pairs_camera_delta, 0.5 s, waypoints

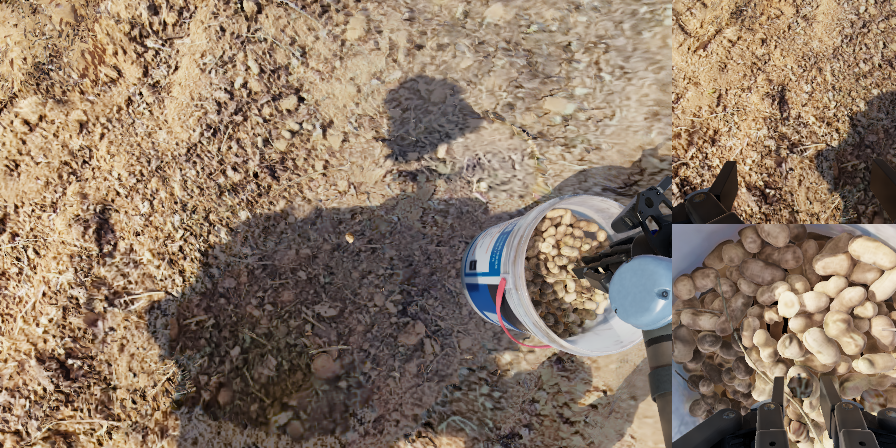R 428 74 712, -25 22 94, 75 -58 33, 26. L -382 137 342, -12 -34 93, 99 -1 12, 88. Camera 868, 14 -13 -98

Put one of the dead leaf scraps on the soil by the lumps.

R: position x=-3 y=+2 z=+8 rotation rx=+0.0 ry=+0.1 rz=+0.0 grip=-2
